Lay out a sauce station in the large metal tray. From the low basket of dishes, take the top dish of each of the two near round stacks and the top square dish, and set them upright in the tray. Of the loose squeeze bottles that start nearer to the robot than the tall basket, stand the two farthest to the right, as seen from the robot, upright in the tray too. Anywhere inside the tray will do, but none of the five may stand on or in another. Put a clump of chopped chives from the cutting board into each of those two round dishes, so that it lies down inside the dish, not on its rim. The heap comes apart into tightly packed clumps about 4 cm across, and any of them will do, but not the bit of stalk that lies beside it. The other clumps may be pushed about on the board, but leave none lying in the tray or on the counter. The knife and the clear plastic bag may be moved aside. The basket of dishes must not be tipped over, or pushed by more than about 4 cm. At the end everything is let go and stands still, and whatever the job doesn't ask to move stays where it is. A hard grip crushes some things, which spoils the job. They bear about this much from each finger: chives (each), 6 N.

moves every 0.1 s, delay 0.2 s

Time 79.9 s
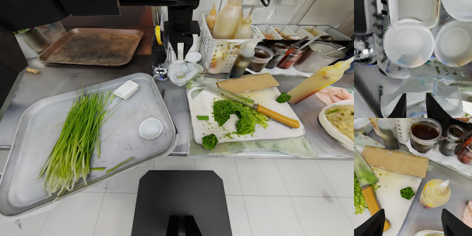C559 R610533306466565568590500545061e646502198 L507558353496600505600503509020e449493313

R516507509500503501500 L507506518501496502500
R511506509 L505508513500497502500
R507507507 L505510510
R506507507 L505509507
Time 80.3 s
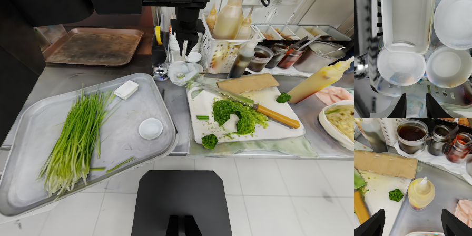C559 R617534308468563571591501540061e646502198 L510561359493600506599506513020e458493314

R503507507 L504507507
R502507507 L504506507
R499507506 L504504505
R499508506 L504504505
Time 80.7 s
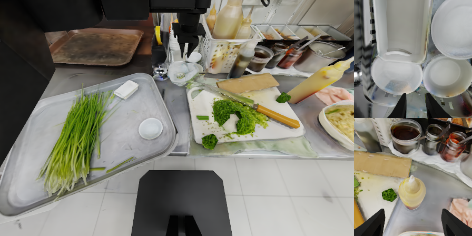C559 R620534310469563571592500540061e646502199 L511563361493600505599507513020e461495314

R499508506 L504505506
R499507505 L503505505
R498506504 L503503503
R496507503 L502501503
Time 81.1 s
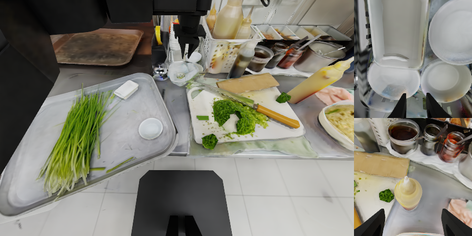C559 R621535311469563571592500539061e646502200 L511565362493600505599507514020e462496314

R495507503 L503500503
R495506503 L503500503
R495506503 L503500503
R497504502 L502500501
R499503501
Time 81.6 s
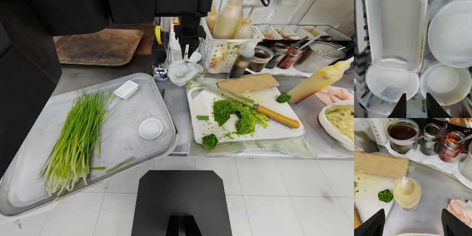C559 R621536311468563571592501540061e646502201 L512565362492600505599507514020e463497314

hold
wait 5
R498502502
R496504504
R491510509 L500503500
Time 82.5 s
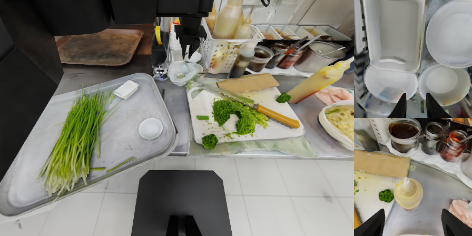C559 R620536312468564570591501541061e647502203 L512565362492600505599507514020e464497314

R488513512 L500506500
R485515512 L500514499
R486513511 L500520499
R487512509 L501520498
